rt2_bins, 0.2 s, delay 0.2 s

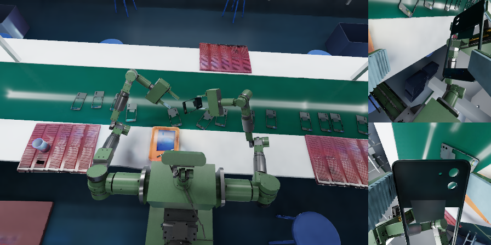R 536 -85 241, 39 69 -61, -69 -23 -69, 74. L 513 85 259, -26 -80 -54, 21 -59 78, 85. Camera -193 2 1247, 50 1 -87, 5 -100 2

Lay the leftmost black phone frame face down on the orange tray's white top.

0 141 132 150 148 110 136 85 138 114 150 101 135 125 0
